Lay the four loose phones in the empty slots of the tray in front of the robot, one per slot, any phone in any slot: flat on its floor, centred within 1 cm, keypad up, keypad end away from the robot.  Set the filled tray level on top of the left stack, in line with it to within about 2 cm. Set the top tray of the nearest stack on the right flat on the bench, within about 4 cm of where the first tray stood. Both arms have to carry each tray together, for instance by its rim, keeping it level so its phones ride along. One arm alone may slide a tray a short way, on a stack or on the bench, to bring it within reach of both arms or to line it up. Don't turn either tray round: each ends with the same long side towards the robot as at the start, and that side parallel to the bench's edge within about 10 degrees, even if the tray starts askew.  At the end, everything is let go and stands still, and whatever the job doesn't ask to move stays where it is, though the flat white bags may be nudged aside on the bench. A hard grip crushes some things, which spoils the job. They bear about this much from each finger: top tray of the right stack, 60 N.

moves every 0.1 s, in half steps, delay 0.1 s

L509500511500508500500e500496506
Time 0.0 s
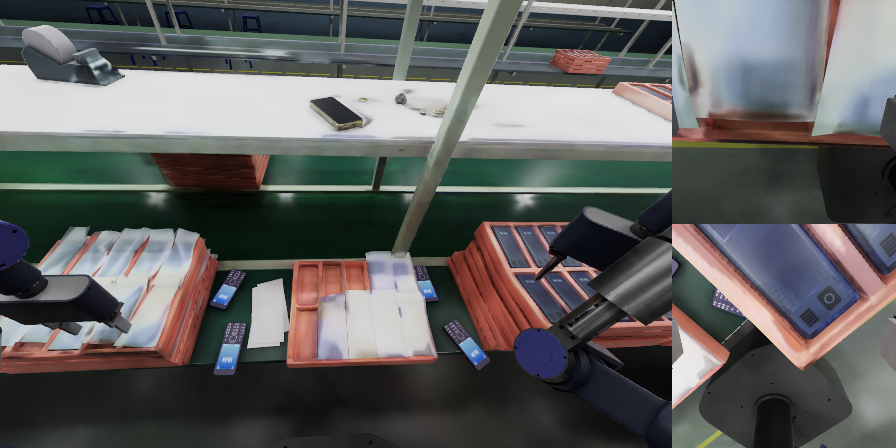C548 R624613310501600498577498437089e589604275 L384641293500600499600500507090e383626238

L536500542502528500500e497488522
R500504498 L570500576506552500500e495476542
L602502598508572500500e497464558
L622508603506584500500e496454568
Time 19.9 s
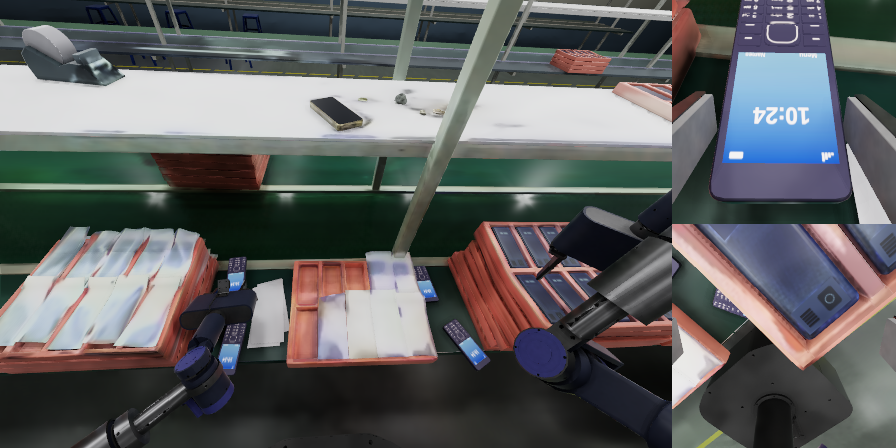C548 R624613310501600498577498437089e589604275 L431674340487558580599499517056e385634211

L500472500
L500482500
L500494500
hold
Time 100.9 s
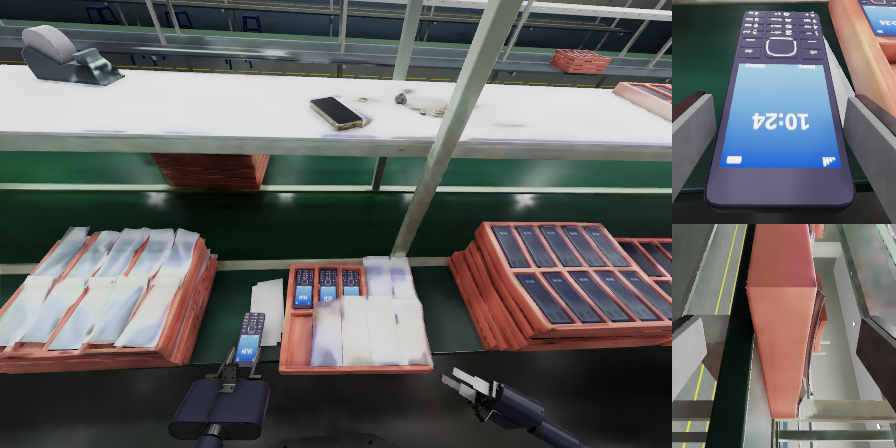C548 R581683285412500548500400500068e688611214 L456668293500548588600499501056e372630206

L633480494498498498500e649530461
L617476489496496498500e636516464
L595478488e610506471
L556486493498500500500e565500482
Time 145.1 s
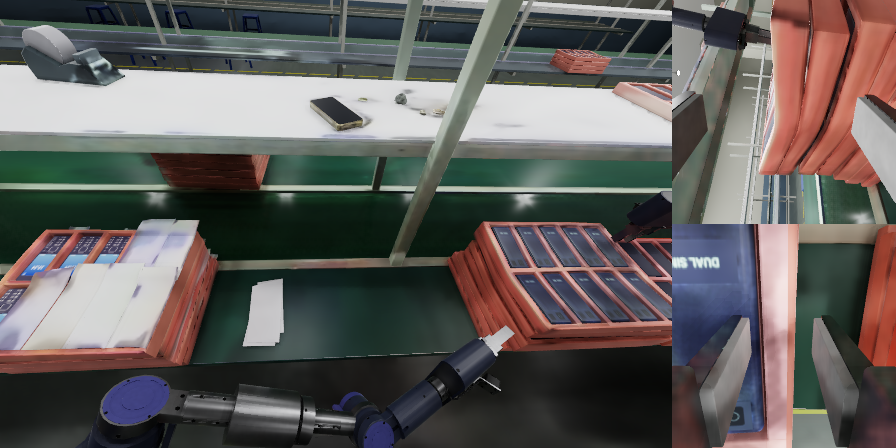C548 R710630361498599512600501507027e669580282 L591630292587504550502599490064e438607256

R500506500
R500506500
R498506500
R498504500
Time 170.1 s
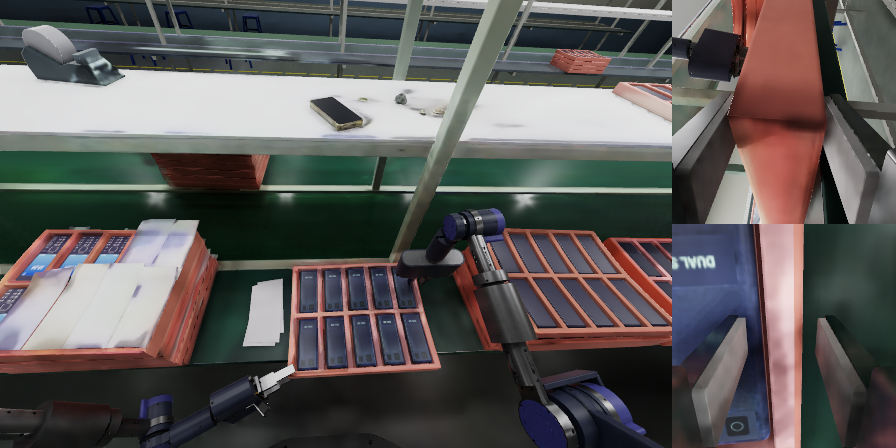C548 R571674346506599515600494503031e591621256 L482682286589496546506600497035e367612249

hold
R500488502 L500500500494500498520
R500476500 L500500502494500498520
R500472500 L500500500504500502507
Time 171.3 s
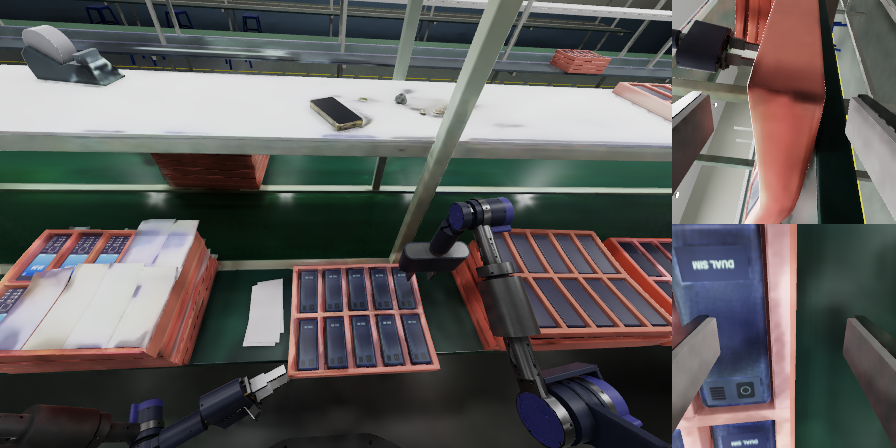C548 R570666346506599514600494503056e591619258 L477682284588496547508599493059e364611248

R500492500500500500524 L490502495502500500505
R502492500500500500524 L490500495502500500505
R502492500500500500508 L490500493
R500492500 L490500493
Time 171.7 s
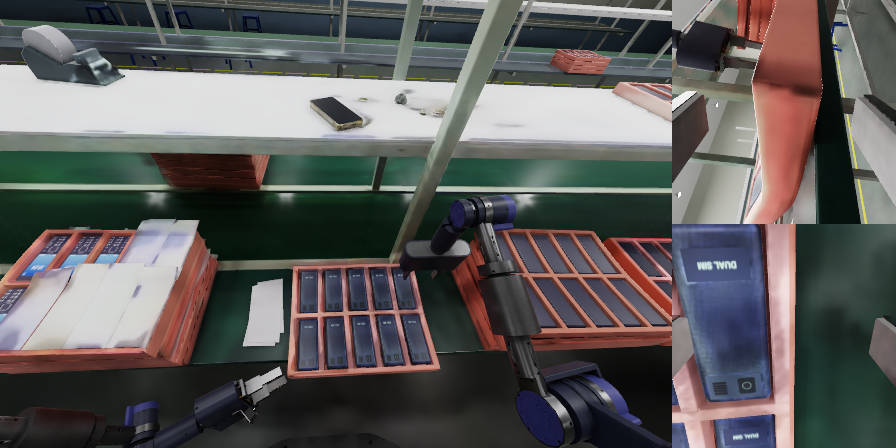C548 R570664346506599514600494504080e590619259 L475682283588495547509599494063e362611247

R500494500 L492500496
R500494500 L492500498
R500494500 L492500496
R500494500 L494500496
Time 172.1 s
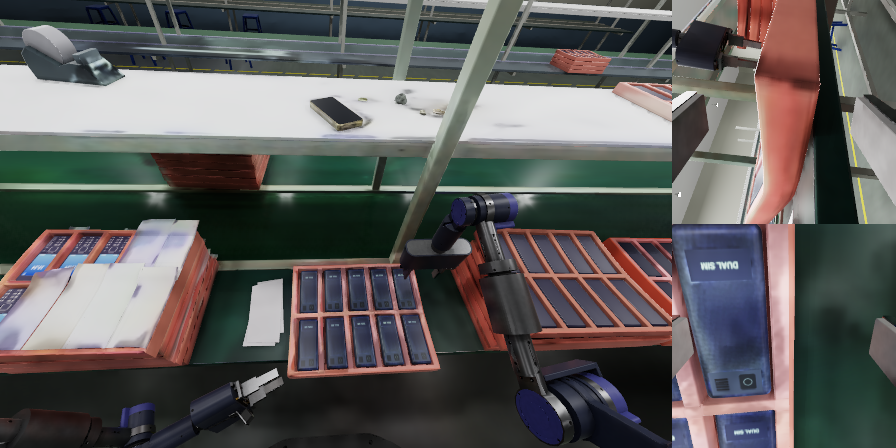C548 R570663346506599514600494504080e590619259 L473682283588495547509599494063e361611247

L494502496
R500496500 L496500496
R500496500 L496500498
R500496500 L494500498
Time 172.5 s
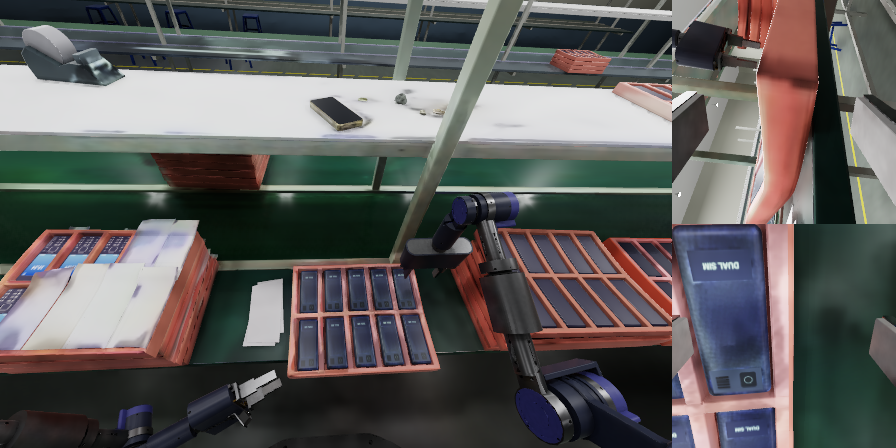C548 R570662346506599514600494504080e590619259 L472682282588495547509599494063e361611247

L494500498
R502496500 L496502498
R502496500 L496500498
R500496500 L496500498
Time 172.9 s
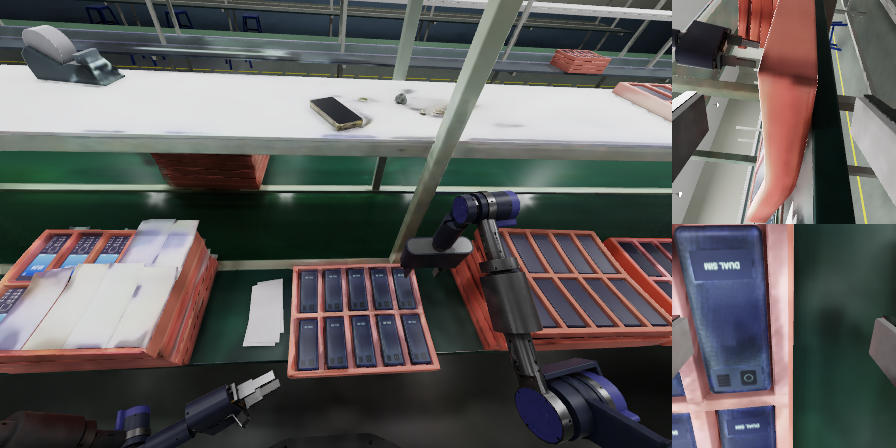C548 R570662346506599514600494504080e590618260 L471682281588495547509599494063e360610246

L496500498
R500496500 L496500496
R502496500 L496500496
L496502498
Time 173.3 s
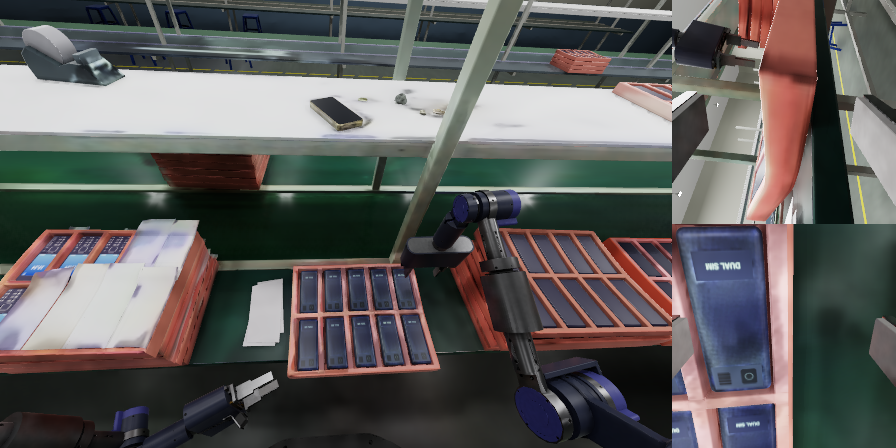C548 R570661346506599514600494504080e590618260 L470682281588495547509599494063e359610246

hold
hold
hold
hold
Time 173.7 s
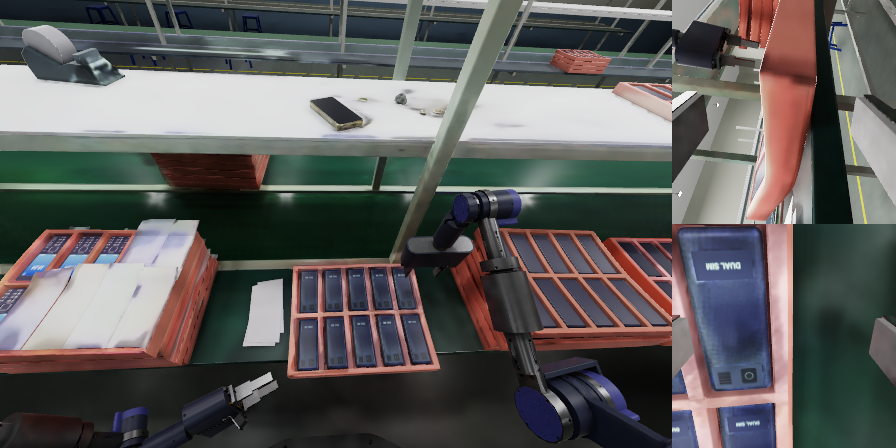C548 R570661346506599514600494504080e590618260 L470682280588495547509599494063e359610246

hold
hold
hold
hold
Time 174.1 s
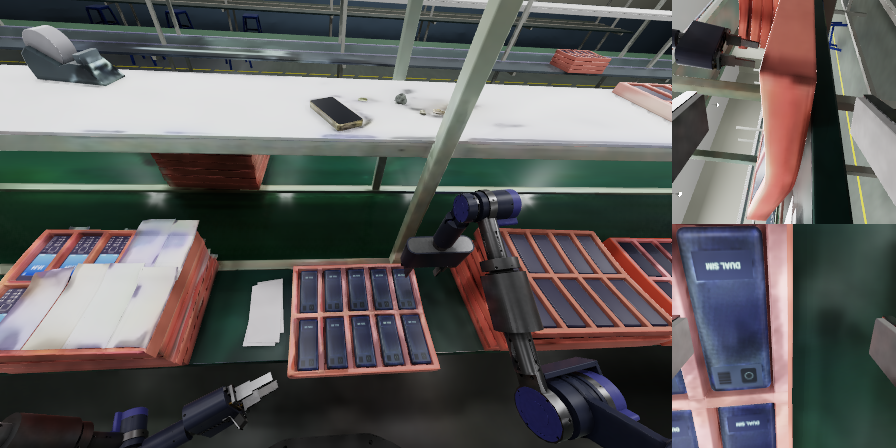C548 R570661346506599514600494504080e590618260 L470682280588495547509599494063e359610246

hold
hold
hold
hold
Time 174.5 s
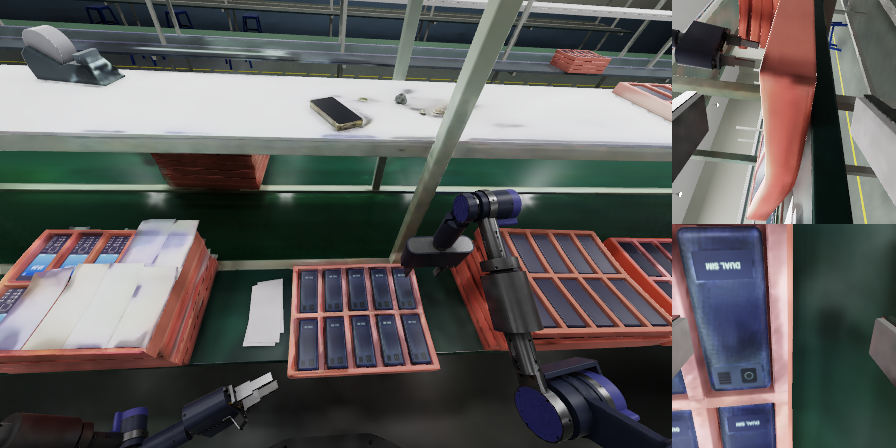C548 R570661346506599514600494504080e590618260 L470682280588495547509599494063e359610246

done
